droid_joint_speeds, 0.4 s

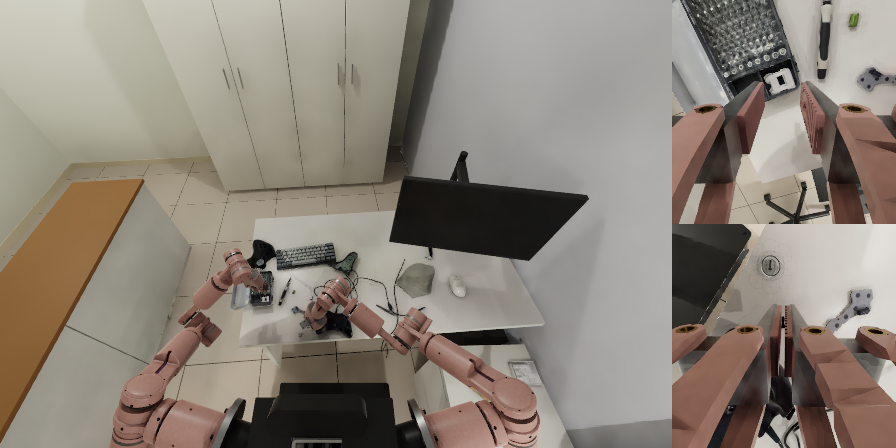R joints -30 117 65 -46 18 86 -73, 356 92 65, 13 24 -96, 79 56 25, 3. L joints -135 -82 120 -99 -36 119 -43, 474 297 135, 12 -3 -99, -25 -97 0, 27. Camera -53 -36 1205, 64 2 -77, 1 -100 -1

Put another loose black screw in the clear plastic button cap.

[0.00, 0.06, 0.00, 0.10, -0.04, -0.08, 0.01, 0.99, 0.00, 0.00, 0.00, 0.00, 0.00, 0.00, 0.00, 0.65]
